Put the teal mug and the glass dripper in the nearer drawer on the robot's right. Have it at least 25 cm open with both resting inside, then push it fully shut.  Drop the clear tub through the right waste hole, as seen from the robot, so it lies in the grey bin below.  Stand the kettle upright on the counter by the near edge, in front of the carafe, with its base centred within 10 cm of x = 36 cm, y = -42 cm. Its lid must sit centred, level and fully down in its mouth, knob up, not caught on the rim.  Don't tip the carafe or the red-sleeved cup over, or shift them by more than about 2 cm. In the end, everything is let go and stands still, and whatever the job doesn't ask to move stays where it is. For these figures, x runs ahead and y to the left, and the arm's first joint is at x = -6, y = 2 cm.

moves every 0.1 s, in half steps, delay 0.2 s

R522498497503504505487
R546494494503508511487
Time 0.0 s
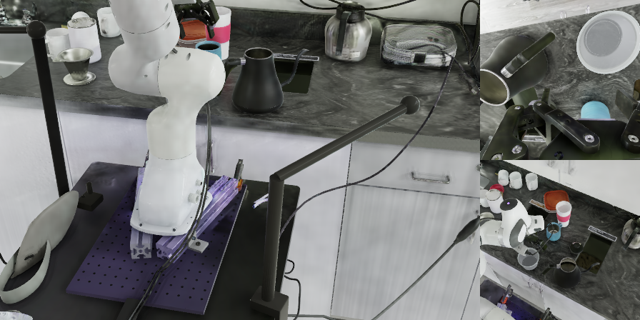C534 R466660635521597508408517536088e446558516

R568492491505510516475
R568490491505510516484
R564490489507510517471
R567490488507512517480
R540494494505506510489
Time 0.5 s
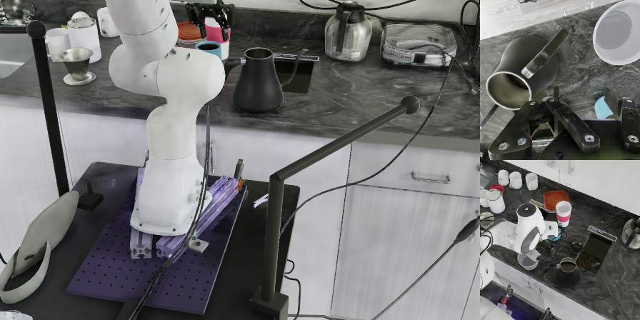C534 R479658634511599510410506544060e448559515

R533496496504504508490
R530496497503506509492
R546494494505508512492
R528496497502504507500
R515498501501502504500
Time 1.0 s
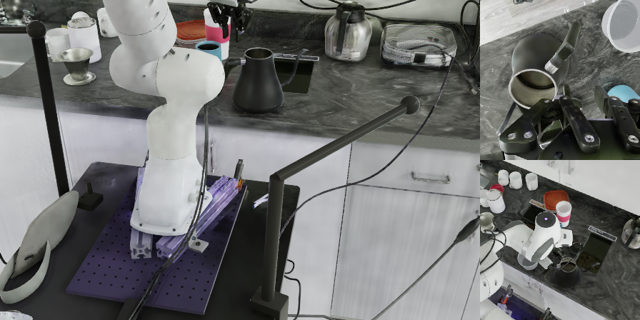C534 R491657632502599514414495550037e450559514

R515498499501502504500
R522496497503504505500
R520496498
R513498498503502503500
R513498498
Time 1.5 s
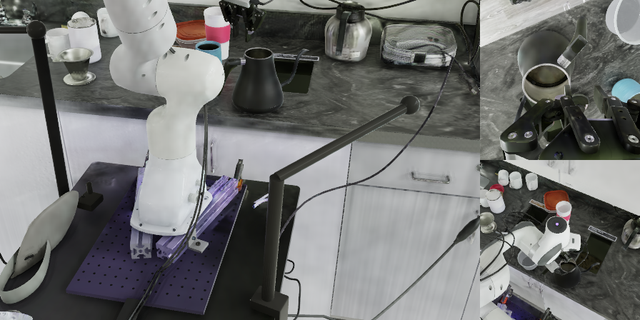C534 R497656631498599516416490553037e452558515

R516498497503502505500
R513498498
R508498501
hold
hold
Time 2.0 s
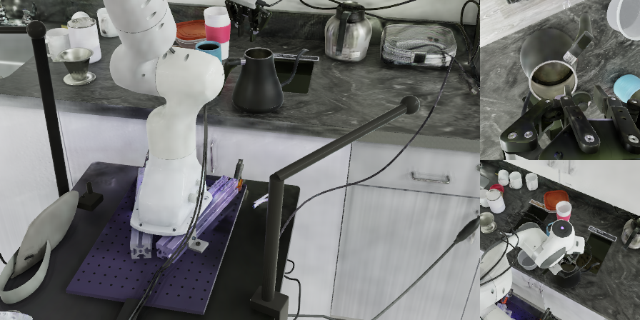C534 R500655630496598518417487554037e452558515

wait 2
R501524504499500502496
R499548508
R500568513500500500494
R498566512
R498538506
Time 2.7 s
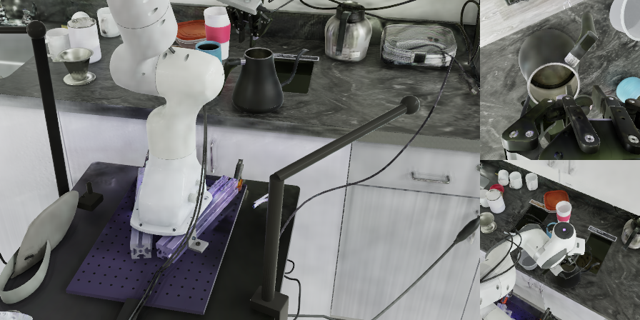C534 R500662631495599516417487554032e454557519

R500528506
R500526506
R499524504502500501470
R501512503502500501470
R500496500502500501473
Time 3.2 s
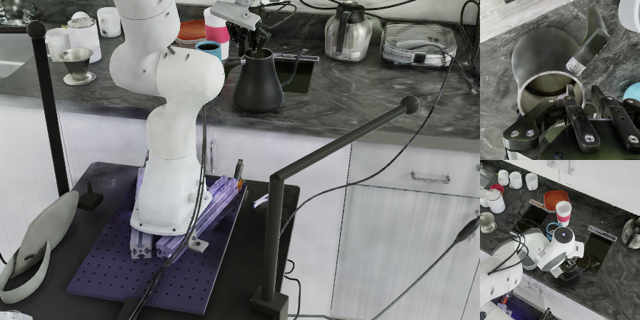C534 R499672633496599517417487554028e456556525

R498498499500500500483
R498486499500500500492
R498472499500500500495
R500452500500500500494
R502440501501500498494
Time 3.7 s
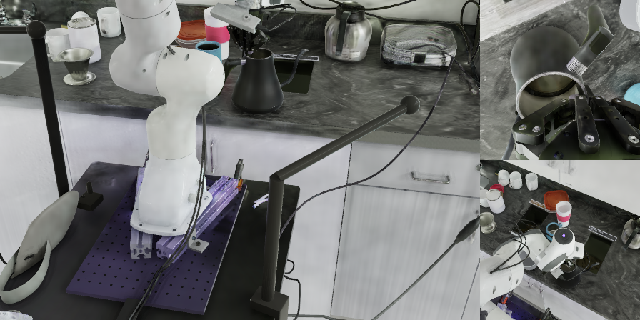C534 R499672633495598517417487554006e456556525

R503462499
R503486499
hold
R505496504
R503494503
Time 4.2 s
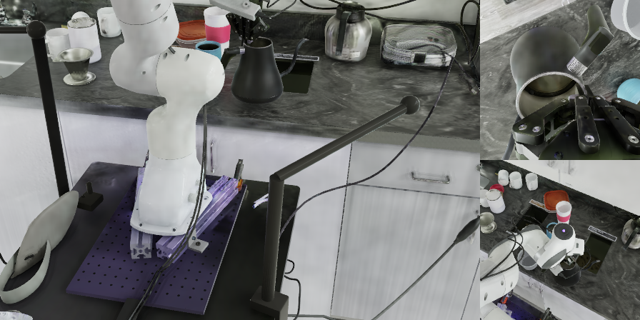C534 R499664633495598517417487554006e455557521

hold
hold
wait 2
R522496497
R546496494
R568496491
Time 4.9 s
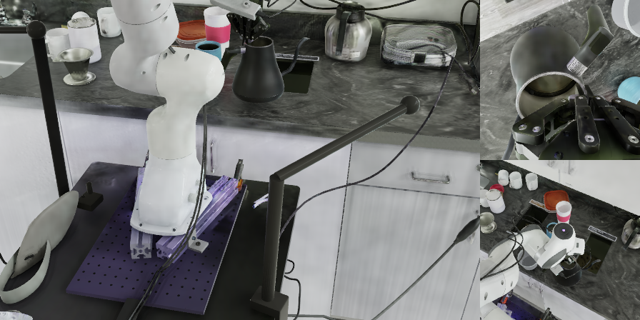C534 R500664633496598517417487554006e455557522

R571498494
R571496496
R571494494
R572494492
R570496493
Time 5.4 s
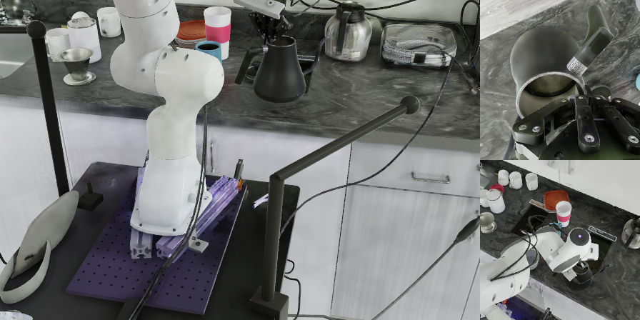C534 R517662631496598517417487554006e458556526

R569496495
R569496495
R571494496
R571494494
R571496494
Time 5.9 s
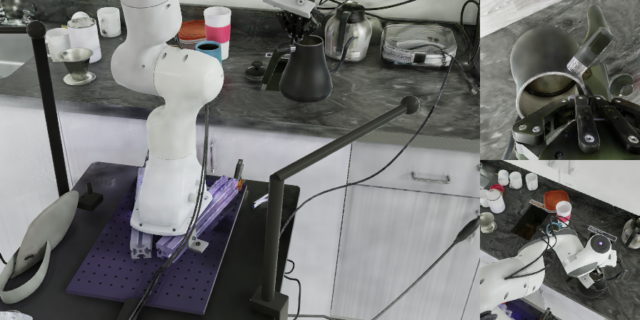C534 R535661629496598517417488554006e463556533

R570498493
R569500495
R571500496
R571504494
R571506494
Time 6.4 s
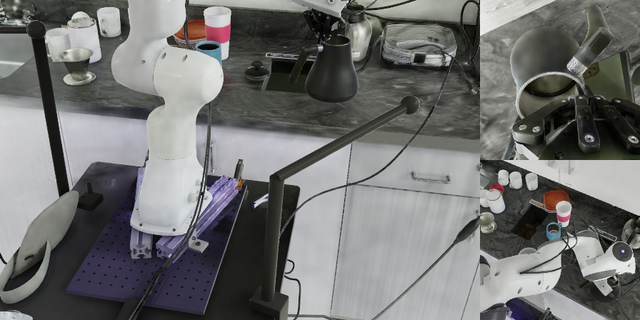C534 R553660626496598517417487554006e469557542

R569512495
R566516496
R542512499
R530518499
R521522499
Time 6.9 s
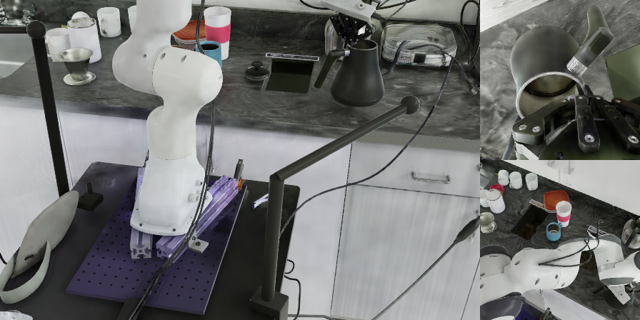C534 R570662624496599517417487554006e476560553

R528530497
R525526500
R511518504
R504514501
R503516499
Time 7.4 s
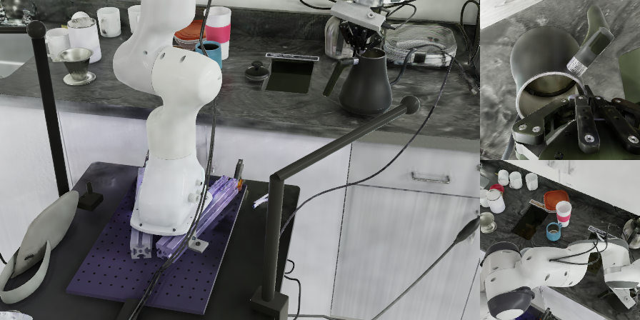C534 R576668624496599517417487554006e480562559

R504516501
R504516501
R504516501
R502514501
R502508501502500501522
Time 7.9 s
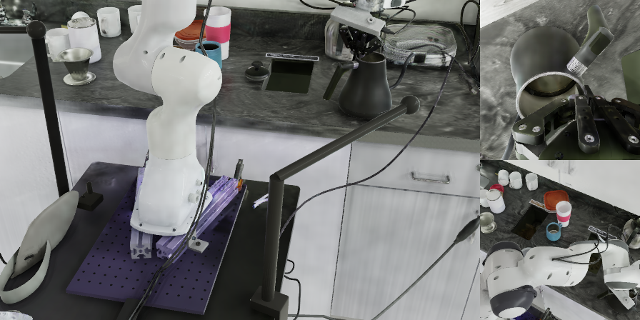C534 R576671624495598517417487554006e481563560

R502502501502500501522
R503502499500500500521
R499508497500500500512
R498508499
R501506498
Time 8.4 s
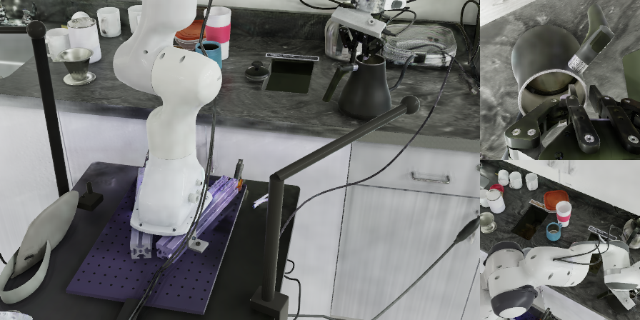C534 R576671624495598518417486554026e481563560

hold
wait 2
R500466494
R500430487
R472418482492504506500
R445440482484508510500
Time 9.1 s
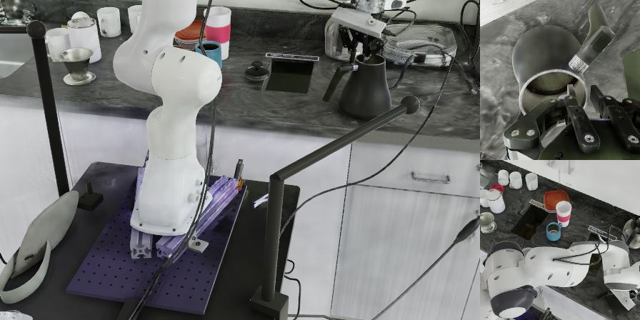C534 R577669624496598518417487554028e480562559

R431480492482508509500
R430494496487506506500
R427502491489504507500
R427502493490504505500
R428508495491504503500
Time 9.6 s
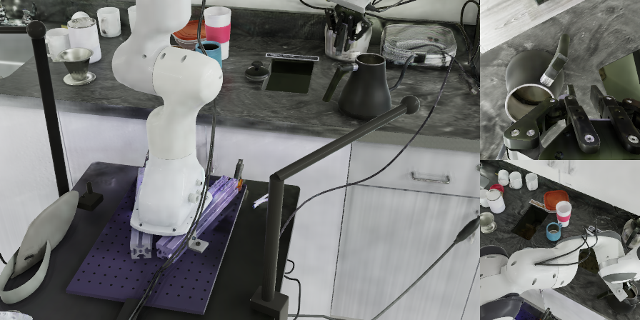C534 R562659621489599508421487559028e474559551

R430512496492504504500
R430512496494504504500
R432512497495504503500
R430514496493504502500
R429516498493504502500
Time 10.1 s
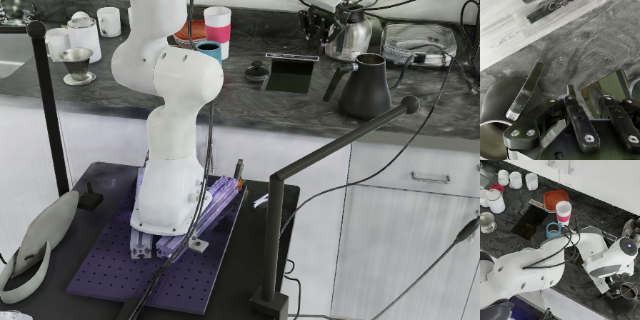C534 R544661621485599502423487563028e469557544

R431516499495504503500
R433516499495504503500
R434516497495502503505
R431516499496502501505
R431518499496502501500
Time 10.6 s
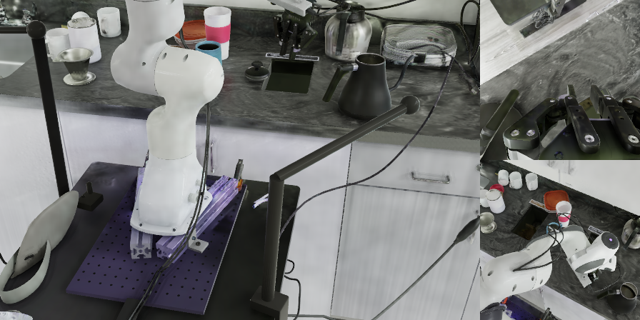C534 R526666621481598498426487566028e465556538

R431516499497502501500
R433516499495504503500
R432516501
R430516500497502501500
R429516498497502501500
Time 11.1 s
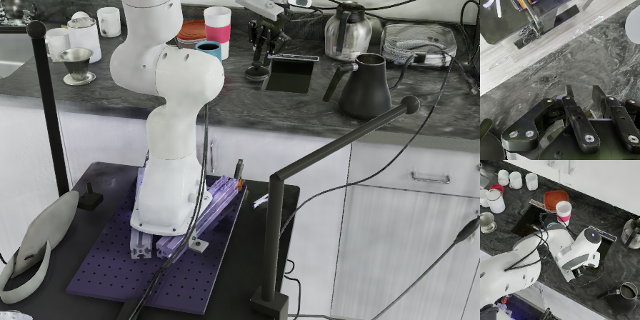C534 R508670621479598494427488567033e461556533

R431516499497502503500
R432518501497502501500
R432518501497504501500
R431516499
R430514500497502501500
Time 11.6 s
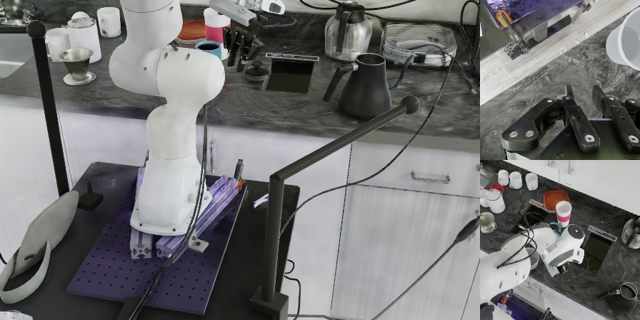C534 R490675621476597492428488569033e459556531

R435516500
R460510500
R466508500500502500500
R467506498
R460508500
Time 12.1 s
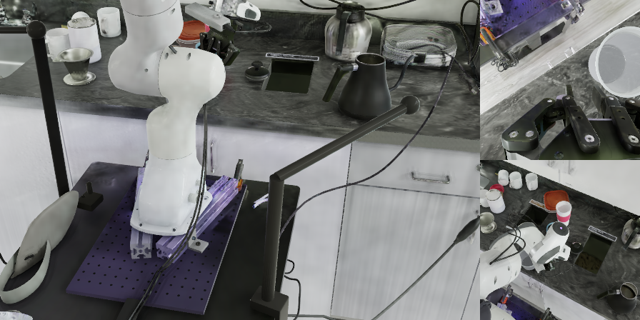C534 R475678621475596491429488570033e457556529

R470508501500502500500
R479504499
R484504499
R484504499
R484504499
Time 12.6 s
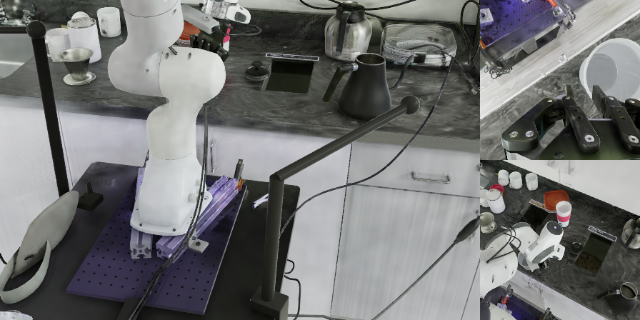C534 R468680621474596490430488570033e457556528

R485502499
R485502499498500499500
R490502499
R494502498
hold
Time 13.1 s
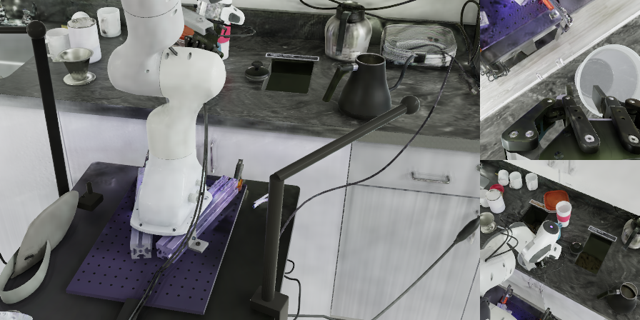C534 R464681621474596490430488570033e456556528

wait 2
R493522496
R488544492
R487548494
R490534497
R494518500502500501493
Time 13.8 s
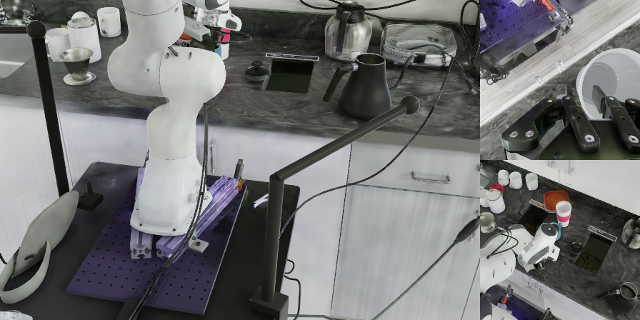C534 R462687620474596489430489570033e457556531

R494518498502500501493
R496514499500500500469
R497506501500500500474
R499498502500500500478
R499498502500500500487
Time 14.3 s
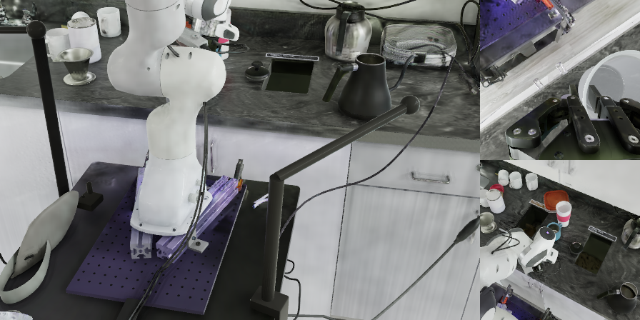C534 R461692619474596490430489571018e457555534

R500486500499500502495
R501474498500500500495
R501454498500500500495
R501444498
R501466498
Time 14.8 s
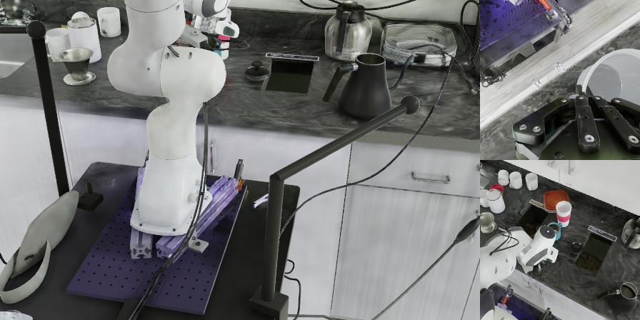C534 R460688620474596490430488571005e457555532

R503490499
R503506499
hold
hold
hold
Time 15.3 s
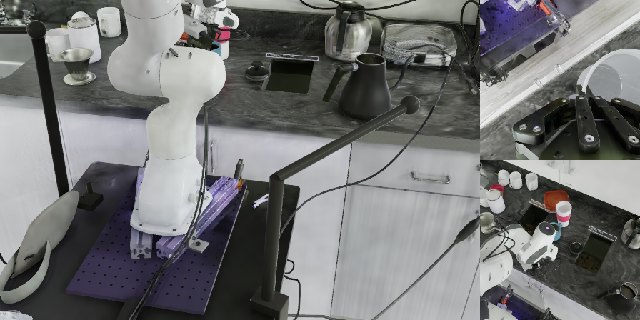C534 R460683620474596490430488571005e456556527

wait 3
R518494514500510500495
R537490529500522500495
R551488542499530502495
R550490546499532502495
R552488548500530500495
R552486548500530500495
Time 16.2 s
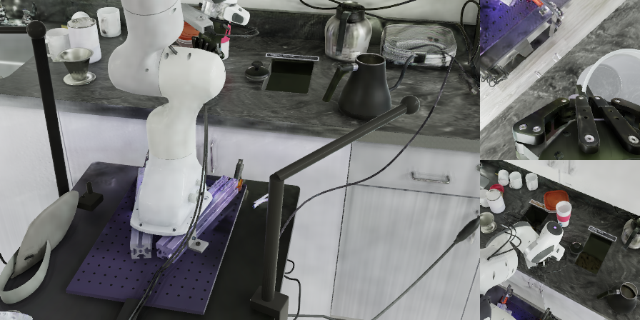C534 R468681626472596494443488581005e457556531

R552488546499532502495
R552488546499532502495
R552488546500530500495
R550488548500530500495
R552488548500530500495
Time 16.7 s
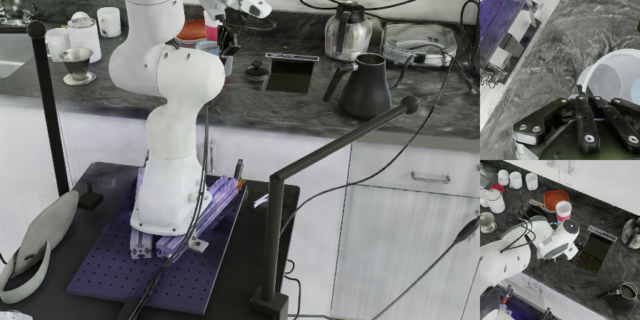C534 R482677637472596502468488594005e460555540

R554488547500530500495
R554486547500530500495
R552488546499530502495
R552490548499530502495
R553492549500530500495
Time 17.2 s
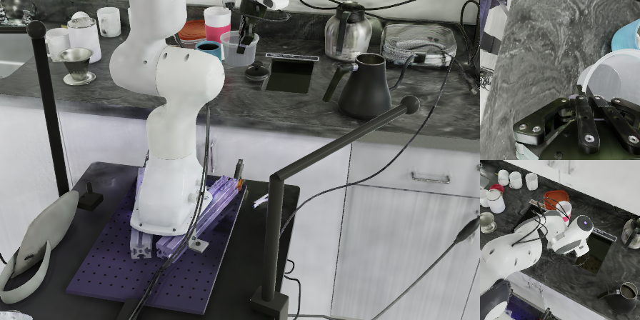C534 R496673649474596510496488599005e463556548

R553496549500532500495
R553502549500532500495
R554512547500534500495
R553516549500534500495
R550524546500534500495
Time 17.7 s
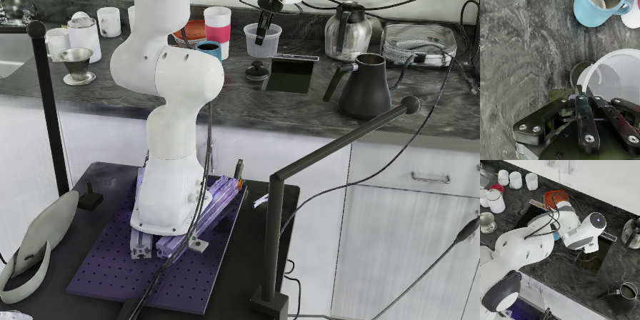C534 R511672661478596517524488596005e467559557

R548530545500534500495
R545542542500534500495
R539548540500532500495
R532556531500526500495
R524556525500518500495
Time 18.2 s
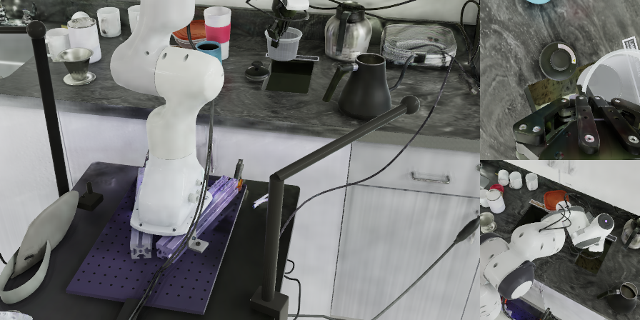C534 R523679672484596523553489584005e472564569

R512538514500512500495
R505530510
R499528504
R501534503
R501530503
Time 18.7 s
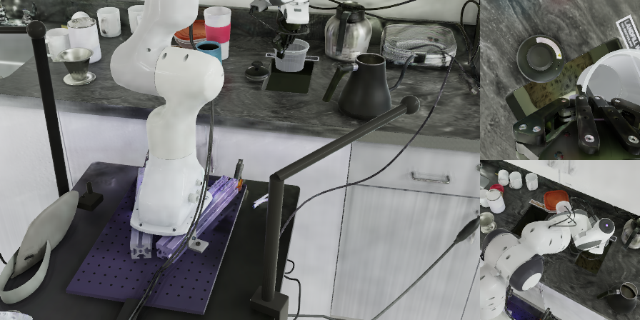C534 R527690676487596524563489577005e475569577

R501514503
R499510502
R501514503
R501520503
R501520503
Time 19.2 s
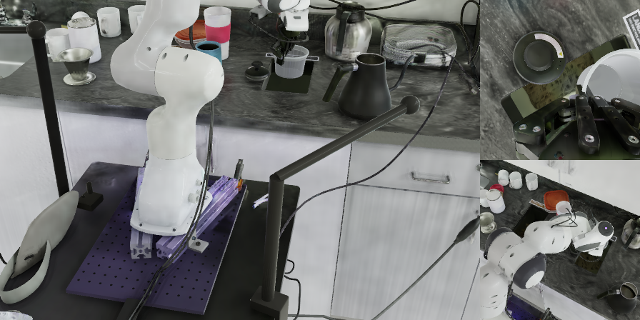C534 R527695676487596524563489577005e476570579

R499516502
R499510502
R501506503502500501523
R502502501502500501523
R502502501500500500521
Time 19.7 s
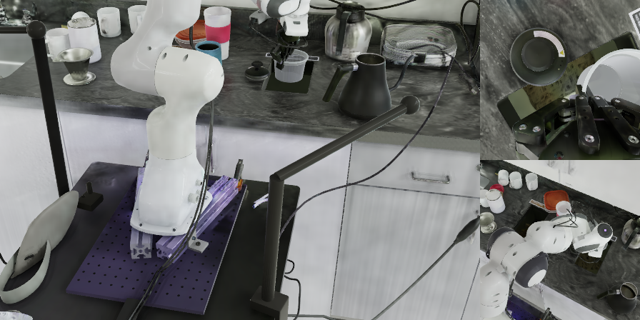C534 R527698676487596524563489577005e477572581

R499502502501500498512
hold
hold
hold
hold
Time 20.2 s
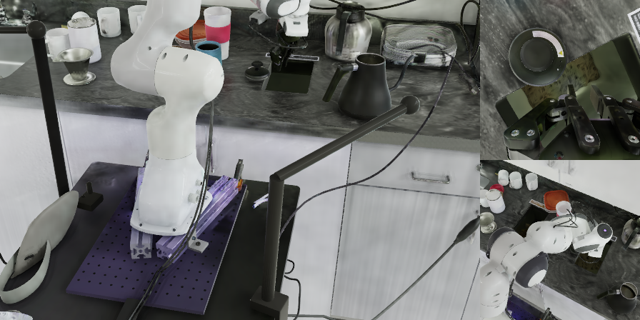C534 R527698676487596525562488577027e477572581

hold
R493476489496512501512
R483450480491524501512
R460438474487532500525
R447446474487534502516
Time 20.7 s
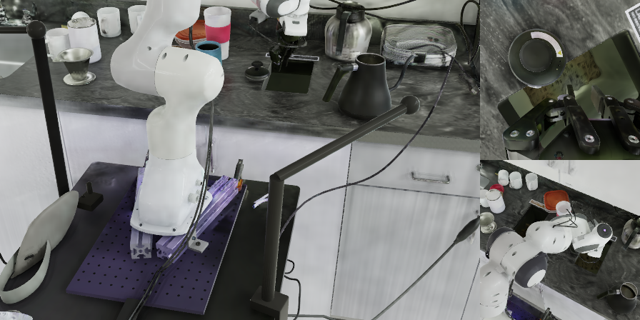C534 R527696675488596524567490573035e476571580

R451480484489528501521
R463494492493520502512
R472502495494516500500
R476500496496512501500
R484496497498506499500
